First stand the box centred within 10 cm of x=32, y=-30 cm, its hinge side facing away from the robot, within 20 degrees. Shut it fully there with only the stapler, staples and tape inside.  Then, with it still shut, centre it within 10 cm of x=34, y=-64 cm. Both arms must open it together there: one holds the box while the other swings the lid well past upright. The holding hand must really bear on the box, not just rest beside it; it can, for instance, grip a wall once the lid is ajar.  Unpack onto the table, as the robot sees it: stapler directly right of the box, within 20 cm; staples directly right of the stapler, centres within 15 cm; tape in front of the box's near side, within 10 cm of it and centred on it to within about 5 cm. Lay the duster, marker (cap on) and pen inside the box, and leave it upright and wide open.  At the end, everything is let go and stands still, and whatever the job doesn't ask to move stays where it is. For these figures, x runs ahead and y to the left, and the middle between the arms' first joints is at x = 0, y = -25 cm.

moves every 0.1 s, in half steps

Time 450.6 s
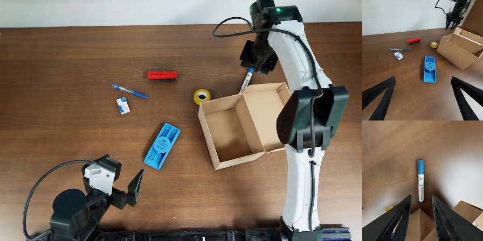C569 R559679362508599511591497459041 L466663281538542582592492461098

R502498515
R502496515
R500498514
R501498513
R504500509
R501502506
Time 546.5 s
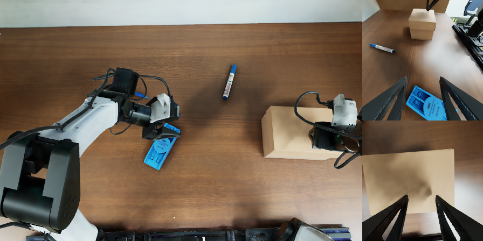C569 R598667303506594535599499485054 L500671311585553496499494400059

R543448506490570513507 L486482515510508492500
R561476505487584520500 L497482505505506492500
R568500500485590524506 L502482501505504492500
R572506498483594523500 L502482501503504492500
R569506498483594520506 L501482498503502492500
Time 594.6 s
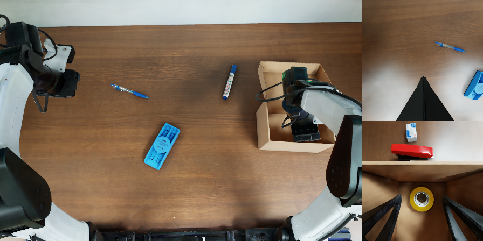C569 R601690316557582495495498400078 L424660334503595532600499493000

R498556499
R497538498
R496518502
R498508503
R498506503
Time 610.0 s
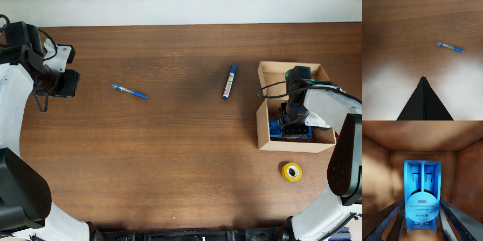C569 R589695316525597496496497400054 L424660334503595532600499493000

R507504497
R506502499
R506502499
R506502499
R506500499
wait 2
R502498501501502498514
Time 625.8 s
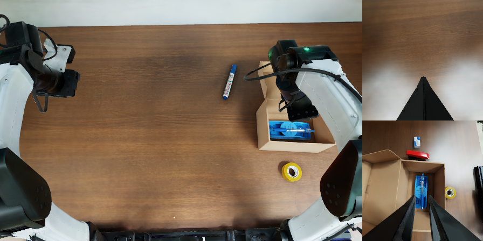C569 R585660318554584496504492400027 L424660334503595532600499493000

R397442586487424536510
R390474589482416536507
R392490583483412532510
R390488585488410530507
R391482588495410527510
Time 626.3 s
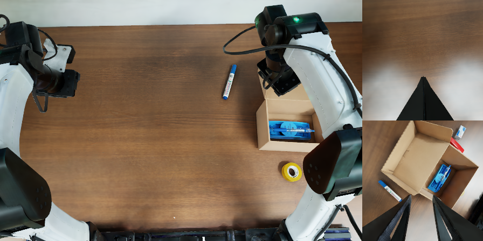C569 R567655336533594510553490416043 L424660334503595532600499493000

R390478589500408526507
R388480588504408524510
R388480588508408521508
R392506586510416518509
R399530583509424515506
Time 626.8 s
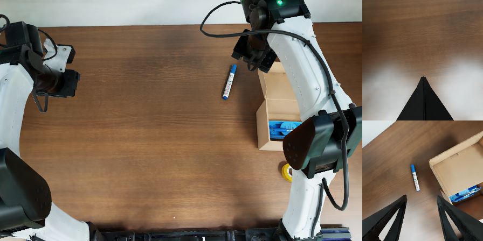C569 R549656354511596525589502454059 L424660334503595532600499493000

R429576550497450508500
R455610524489472503500
R475620506486486500500
R483628497481494500500
R484628495481496500500
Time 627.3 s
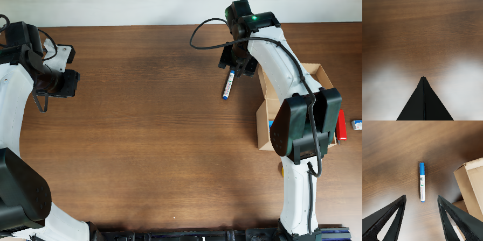C569 R543678360507598520594500467061 L424660334503595532600499493000

R485626498484496499500
R486602496488496500500
R487578494492496502500
R495546497496498502500
R500528500498500503500
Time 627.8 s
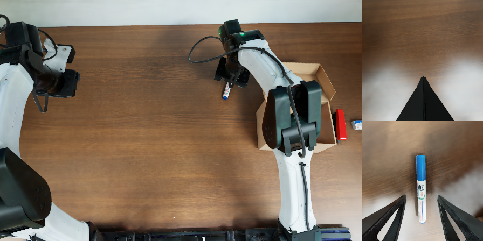C569 R543696360508599514594497467061 L424660334503595532600499493000

R498516499
R497512498
R496512495
R495510497
R495510497
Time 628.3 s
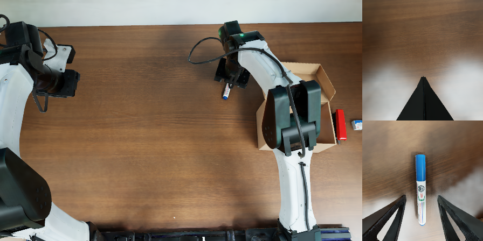C569 R543697360508599514594497467061 L424660334503595532600499493000

R497508498
R497506498
R498506499
R498504499
hold
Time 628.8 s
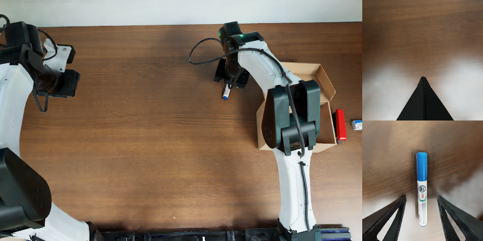C569 R543698360507599513595498468061 L424660334503595532600499493000

hold
hold
R500504500500500500463
R500510500500500500463
R501508498500500500460
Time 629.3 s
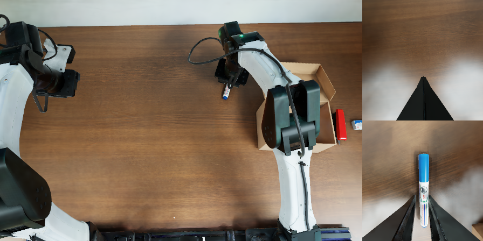C569 R542698360505599515595500468020 L424660334503595532600499493000

R505508496499500497475
R507508493496500495485
R508510491496500495485
R507508493498502496485
R507508493
R507472493500502496490
R508436495505502496490
R507380497511502497490
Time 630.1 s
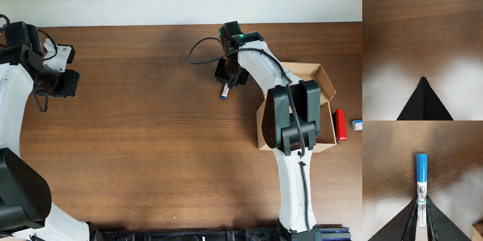C569 R542697359506599512595498468015 L424660334503595532600499493000

R504326500519502500490
R500278514531504503490
R499248525541508507490
R527258505538532507490
R557288481531554510490
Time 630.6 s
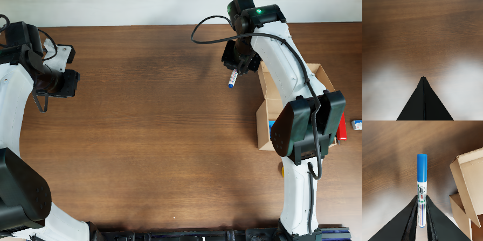C569 R544668356505598517593502463015 L424660334503595532600499493000

R586354450516578508490
R602404431508590505490
R602438413502594504490
R600454404499594502490
R597452405501594498490
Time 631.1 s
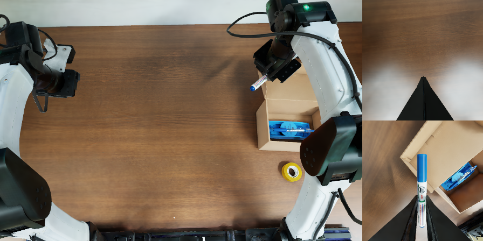C569 R563658341510599509562501421015 L424660334503595532600499493000

R598448408503596495490
R598446408507594493490
R598450408508594491490
R593476414509586489490
R588500423510580487490
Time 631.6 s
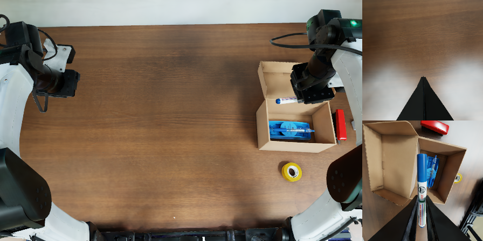C569 R581655325514599499515497401015 L424660334503595532600499493000

R560542450507554488490
R536570473509532489490
R515596483503514492490
R508606484497508493490
R510590487497506493490
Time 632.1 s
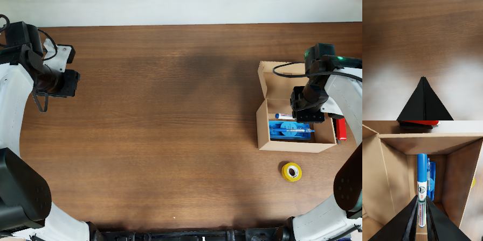C569 R587678319516599498494499400015 L424660334503595532600499493000

R510582487495506492490
R500554488496502495490
R493530493498498499490
R494510499
hold
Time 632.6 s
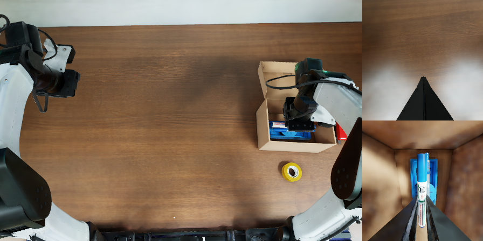C569 R587688317515599495494496400015 L424660334503595532600499493000

R497496501
R497496501
R497496501
R497496501
R497496501
R499496502
R500496500
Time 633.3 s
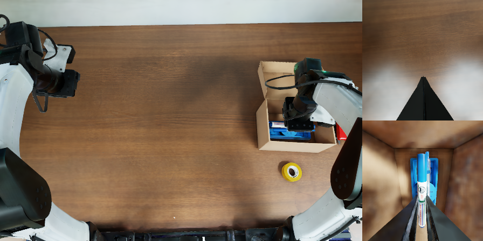C569 R587688318516599495495496400015 L424660334503595532600499493000

R502496501
R502496501
R503496499
R503496499
R503496499
R503496499
R502496501
R502496501
R502496501
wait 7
R501496503501500498514
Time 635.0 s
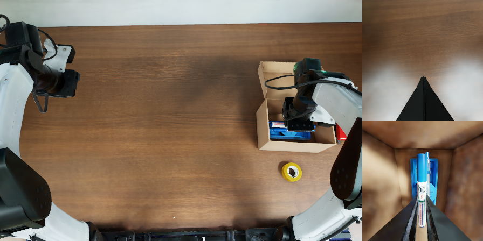C569 R587688317516599495495496400015 L424660334503595532600499493000

R501496503503500499513
R501496503503500499510
R498498499
R500476504503500499500
R501452510506500499500
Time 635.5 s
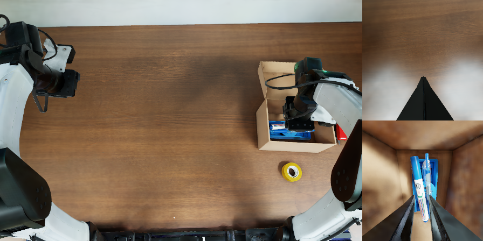C569 R587687317517599495495496400027 L424660334503595532600499493000

R503404511508500498500
R504362517509500496500
R523346500510508492500
R543354484510516487500
R572408441501528479505
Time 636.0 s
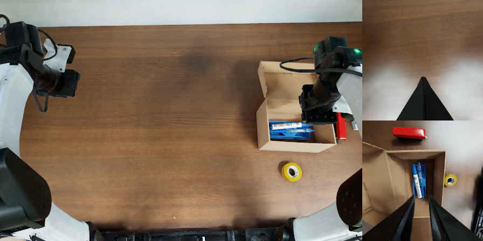C569 R590661313520598495491497401028 L424660334503595532600499493000

R601452410495540474505
R612480388492544471507
R612490374487544471505
R599492390491538473505
R587490406494532475500
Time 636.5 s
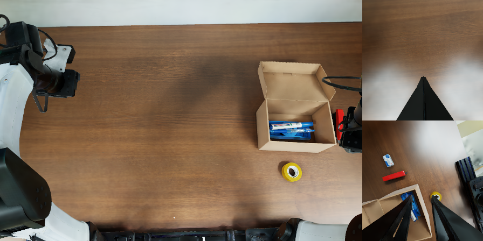C569 R610655291533593485462498408037 L424660334503595532600499493000

R560502434492524483500
R544512457491516492500
R524516480492508497500
R515514488494504499500
R508512495
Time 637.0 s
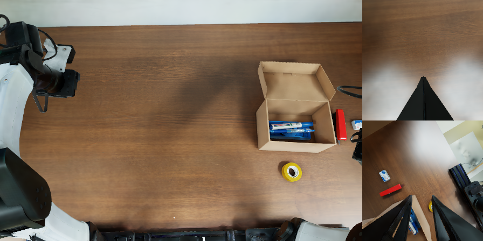C569 R616655284536591480454499411038 L424660334503595532600499493000

R505512496
R505512496
R505512496
R504510498
R504508498
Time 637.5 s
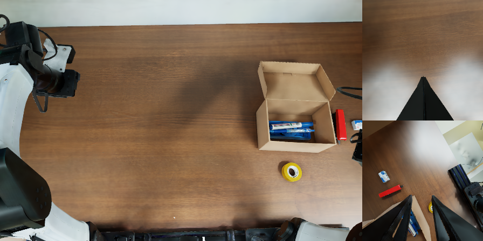C569 R617656284537591479454499411038 L424660334503595532600499493000

R503508499
R503506499
R500504500
hold
hold
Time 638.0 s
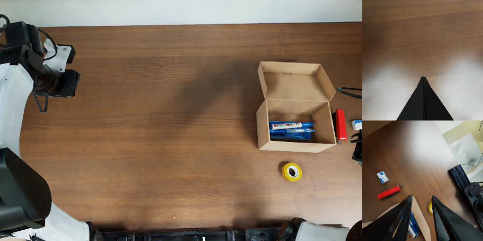C569 R617656284536591478453498412038 L424660334503595532600499493000

hold
hold
hold
hold
hold
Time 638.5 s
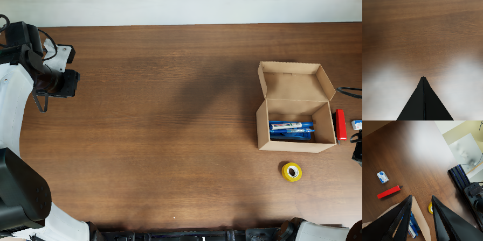C569 R617657284536591478453497412038 L424660334503595532600499493000

hold
hold
hold
hold
hold
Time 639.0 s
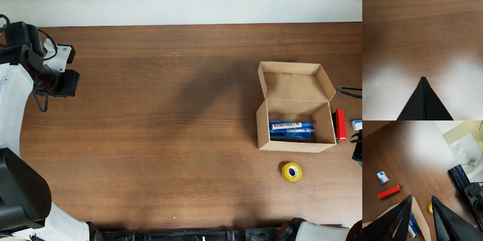C569 R617657284536591478453497412038 L424660334503595532600499493000

done
